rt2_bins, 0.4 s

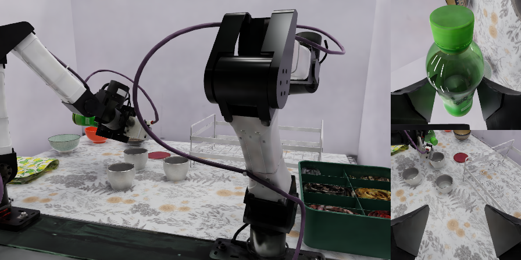R 278 -213 255, 57 81 -16, 82 -57 0, 86. L 403 227 149, 90 23 -37, -41 15 -90, 58. Camera -545 -325 374, 94 27 -23, 27 -96 0

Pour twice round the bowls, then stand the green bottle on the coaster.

0 128 128 128 128 128 128 0 128 127 127 128 128 128 205
